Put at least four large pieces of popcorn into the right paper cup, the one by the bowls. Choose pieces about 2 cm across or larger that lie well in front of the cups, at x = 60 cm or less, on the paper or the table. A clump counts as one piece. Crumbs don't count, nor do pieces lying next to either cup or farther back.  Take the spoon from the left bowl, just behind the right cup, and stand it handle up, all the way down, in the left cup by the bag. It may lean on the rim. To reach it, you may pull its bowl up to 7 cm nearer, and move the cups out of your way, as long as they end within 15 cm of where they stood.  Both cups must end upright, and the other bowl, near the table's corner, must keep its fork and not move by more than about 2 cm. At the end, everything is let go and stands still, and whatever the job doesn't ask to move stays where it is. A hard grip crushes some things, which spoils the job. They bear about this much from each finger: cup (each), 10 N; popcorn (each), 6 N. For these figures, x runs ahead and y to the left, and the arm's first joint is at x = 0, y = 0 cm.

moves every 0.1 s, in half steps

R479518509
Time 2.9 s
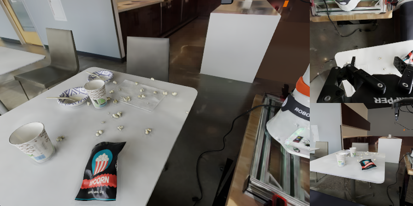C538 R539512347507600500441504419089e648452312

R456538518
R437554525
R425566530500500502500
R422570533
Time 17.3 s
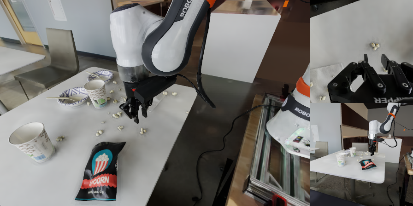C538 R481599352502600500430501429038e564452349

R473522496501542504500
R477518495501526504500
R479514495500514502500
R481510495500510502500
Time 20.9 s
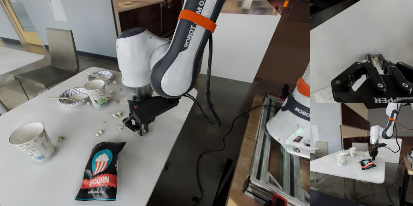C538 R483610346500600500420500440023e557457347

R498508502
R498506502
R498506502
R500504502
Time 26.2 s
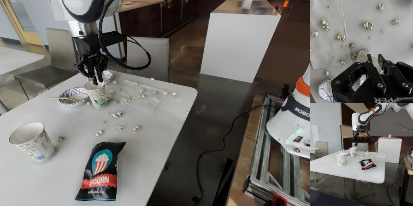C538 R438576382500600497444498417023e549469360

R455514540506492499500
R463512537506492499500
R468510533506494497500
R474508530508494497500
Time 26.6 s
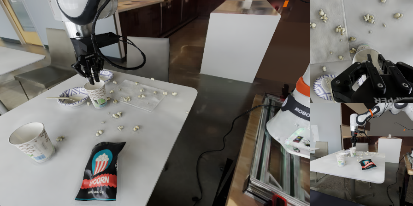C538 R433578385499600497446497416023e545474361

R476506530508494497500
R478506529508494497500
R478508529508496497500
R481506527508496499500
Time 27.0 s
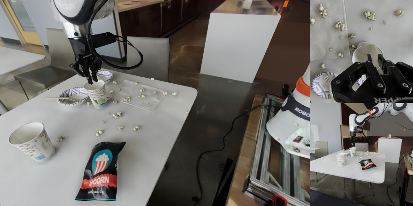C538 R431578387499600496447496415023e543477362

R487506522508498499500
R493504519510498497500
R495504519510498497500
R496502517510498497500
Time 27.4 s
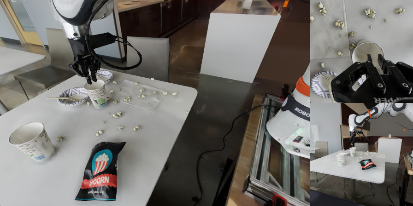C538 R430578388499600496448497415023e543479362

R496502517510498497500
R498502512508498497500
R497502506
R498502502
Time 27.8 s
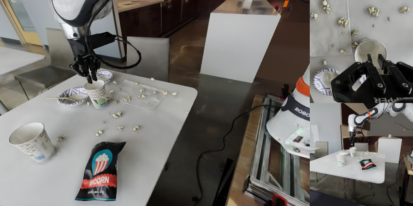C538 R430579389500600499449500414023e542480362

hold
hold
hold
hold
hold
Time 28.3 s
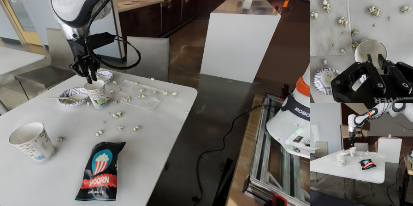C538 R429579389501600500449501414023e542480362

hold
hold
R524490481500500500513
R545482462500500500513
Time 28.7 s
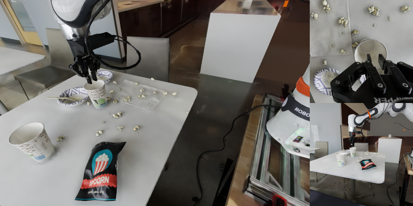C538 R430579389501600500449501414030e542479362

R553480456500500500510
R569484442
R580492435
R586500434
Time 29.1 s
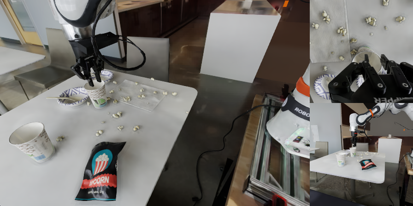C538 R436578382502600500448502414035e546473359

R591514431
R591524431
R590530435
R586536436
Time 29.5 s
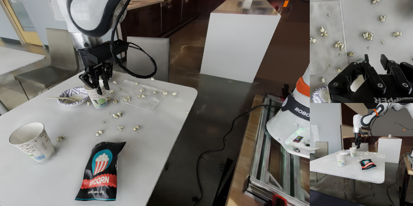C538 R446583373503600500449502414035e551465356

R584542438499500506500
R579540441499500506500
R579542441499500506500
R575540443
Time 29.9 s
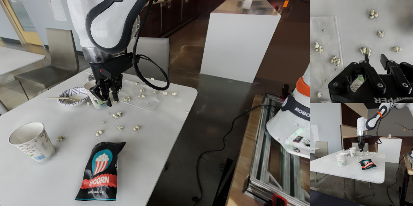C538 R454590366503600500449501414035e553462355

R571538446
R557522458
R550516465503500506500
R542510470503500506500
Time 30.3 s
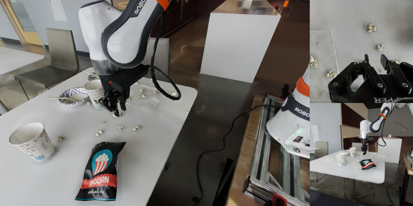C538 R462597359503600499448501414035e554461353

R539508473501500506500
R535508475501500506500
R532506480501500506500
R528502482501500506500
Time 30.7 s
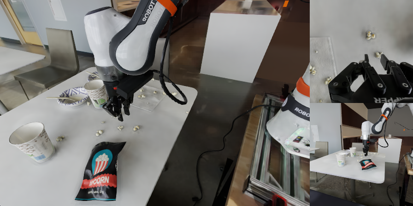C538 R465601356503600499448501414035e554460352

R526500484501500506500
R524498485501500506500
R524498485503500506500
R522498487503500506500
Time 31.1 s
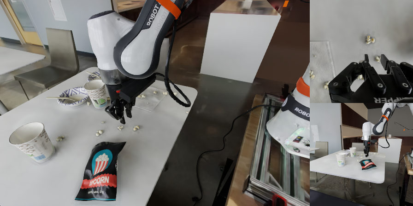C538 R467602355503600499448501414035e555460352

R519494489503500506500
R515490494501500506500
R514488498501500506500
R512488498501500506500
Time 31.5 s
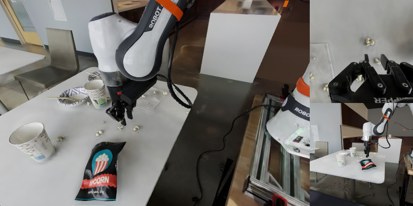C538 R468603354503600500448501414035e555460351

R512488498501500506500
R512488498
R510492499
R506494499
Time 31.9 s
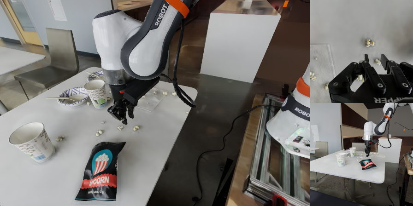C538 R469601354500600500448500414035e556458351

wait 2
R496504501
R496504501
R496504501
R496504499
R496504499
R496504499
R496504499
R496504499
R517524492500512500500
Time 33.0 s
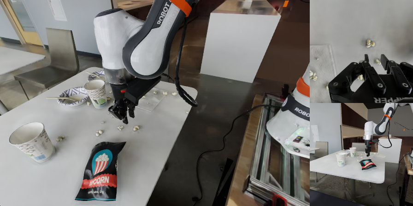C538 R470601354500600500448500414035e557457350

R532538485500524500500
R544548480500528500500
R536546485500520500500
R523540491500512500500
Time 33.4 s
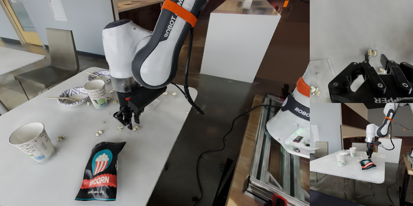C538 R474607351500600500438500421035e556459350

R512528496
R504522499
R502516500
R502512500
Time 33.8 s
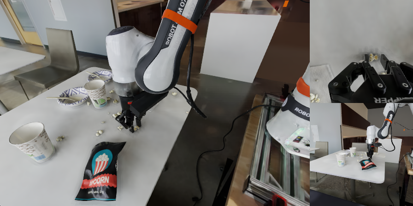C538 R475610351500600499437500423035e554460350

R500508500
R500504500
R500502500502498500487
R500502500502498500487
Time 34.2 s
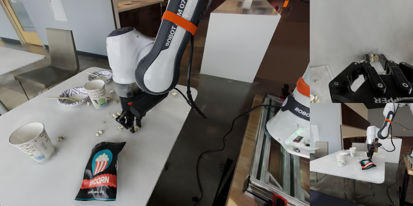C538 R475611351500600499437500423028e554460350

R500502500502498500490
hold
hold
hold
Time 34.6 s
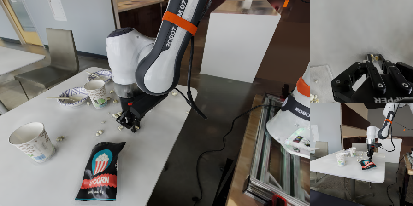C538 R476611351500600500437500422022e554460349

hold
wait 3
R500482500
R500462500
R500462500
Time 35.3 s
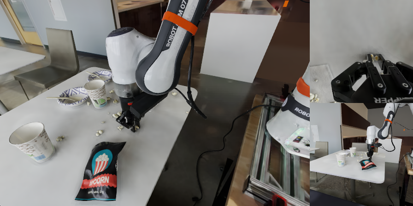C538 R475610351500600500437500422022e554460349

R502464500
R506470499
R512478496
R512482496
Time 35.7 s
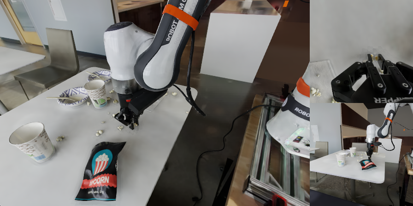C538 R474608352499600501437500422022e555459349

R512488496
R510494497
R508500499
R504502499
